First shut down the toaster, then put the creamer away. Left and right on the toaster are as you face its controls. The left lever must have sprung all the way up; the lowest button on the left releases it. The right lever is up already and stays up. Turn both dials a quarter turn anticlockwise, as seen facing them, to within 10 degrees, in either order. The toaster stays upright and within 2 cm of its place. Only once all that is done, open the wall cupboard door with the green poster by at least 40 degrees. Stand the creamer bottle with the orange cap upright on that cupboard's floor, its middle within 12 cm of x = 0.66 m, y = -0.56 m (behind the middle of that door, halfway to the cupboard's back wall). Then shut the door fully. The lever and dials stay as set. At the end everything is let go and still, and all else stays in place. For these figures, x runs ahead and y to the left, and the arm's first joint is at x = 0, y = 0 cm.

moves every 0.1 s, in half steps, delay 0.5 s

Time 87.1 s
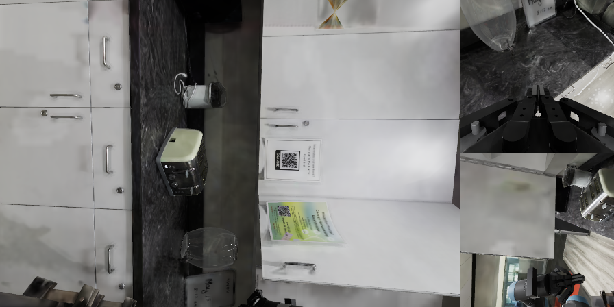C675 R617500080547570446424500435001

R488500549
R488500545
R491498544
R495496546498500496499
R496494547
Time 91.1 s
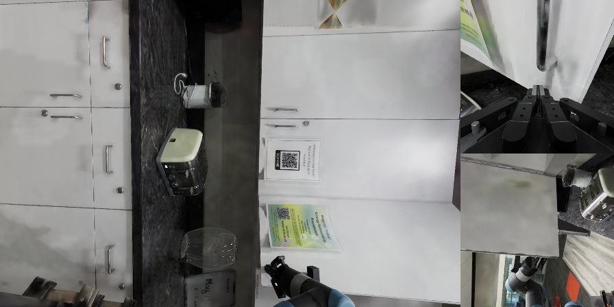C675 R639477102577545455449500414001

R520498461
R522498462500494500499
R524498461500494500499
R527496460498494499499
R528496459499494497499
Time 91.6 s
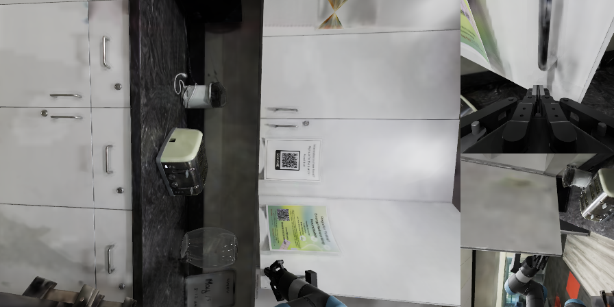C675 R642477096578545457452500412001

R530496460499494497499
R531496458501494498499
R531496458500494500499
R528496463
R528496463500494500499
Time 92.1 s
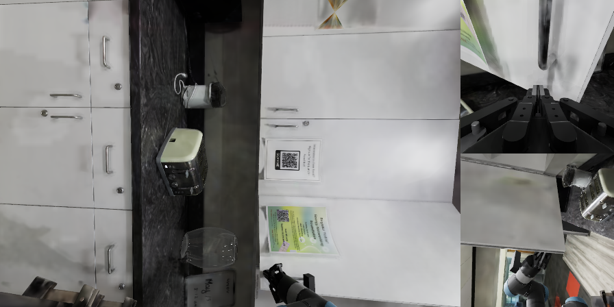C675 R645477090579545459454500411001

R530496464498494499499
R532496464498494499499
R533496462498494499499
R535496463500494500499
R536496461500494500499
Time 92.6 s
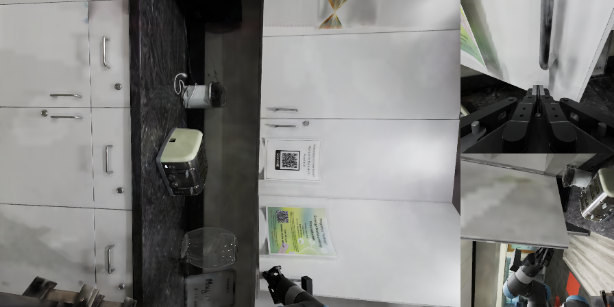C675 R649477084581545461457500410001

R536496461500494500499
R533496466500494500499
R533496466498494499499
R535496467498494499499
R536496468498494499499
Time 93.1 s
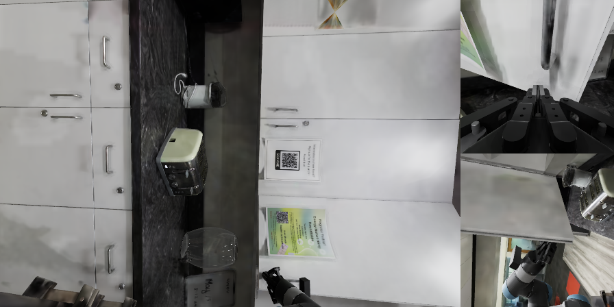C675 R653477079582545463459500409001

R537496467498494499499
R540496466500494500499
R540496466500494500499
R540496466500494500499
R535496470500494500499
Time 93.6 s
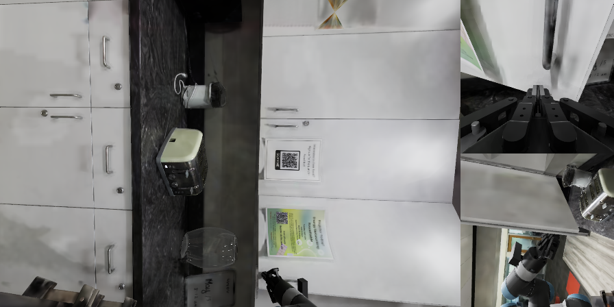C675 R658477074583545466462500408001

R537496471499494497499
R539496472499494497499
R541496472498494499499
R544496471498494499499
R544496471500494500499
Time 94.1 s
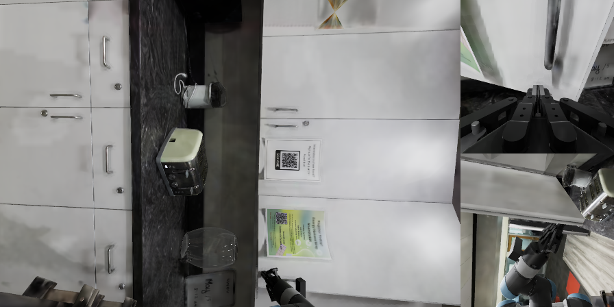C675 R663477069583545468464500407001

R544496471500494500499
R544496471500494500499
R539498475500494500499
R541498476498494499499
R543498477498494499499
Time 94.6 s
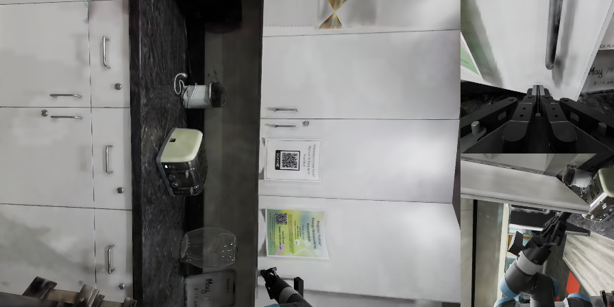C675 R668477065584545470467500406001

R544498478498494499499
R545498477500494500499
R547498478500494500499
R547498478500494500499
R547498478500494500499
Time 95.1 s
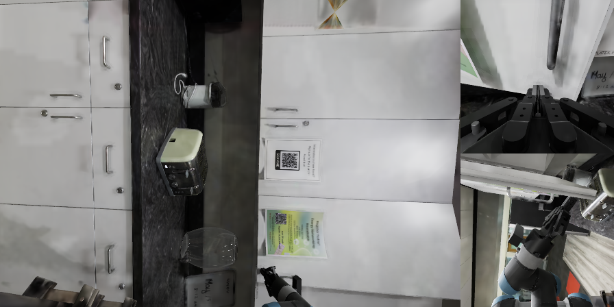C675 R674477061585545473469500405001

R543498480500494500499
R541498483500494500499
R539498487498494499499
R538498488
R534498491
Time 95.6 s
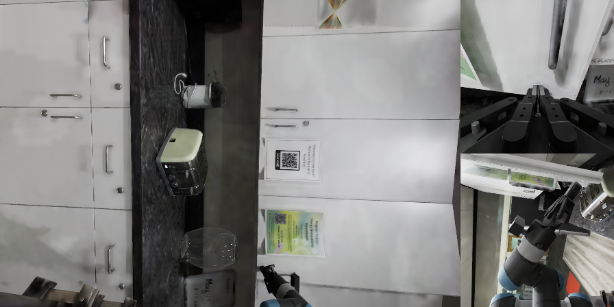C675 R680477057586545475472500404001

R533498492500496500499
R530498493
R528498494500496500499
R527498495
R524498496500496500499
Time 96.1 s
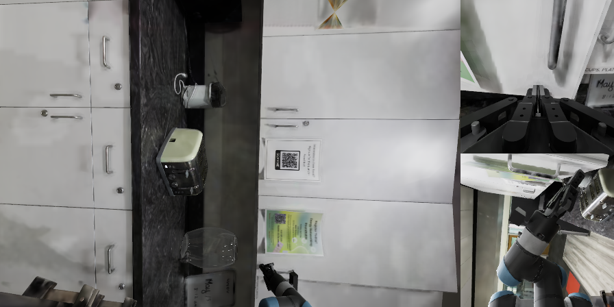C675 R686477055586545477474500403001

R523500498
R520500498501496498499
R519500500
R517500499
R517498499
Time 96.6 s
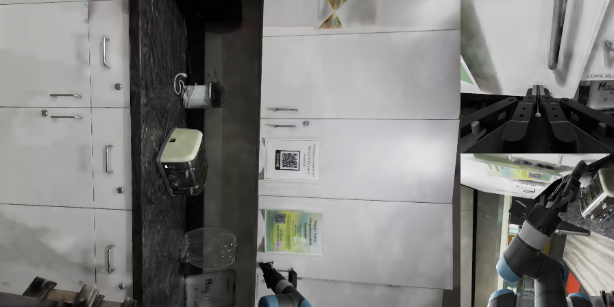C675 R690477053587545478475500403001

R514498500498496499499
R514498500
R513498501
R513498501
R513498501
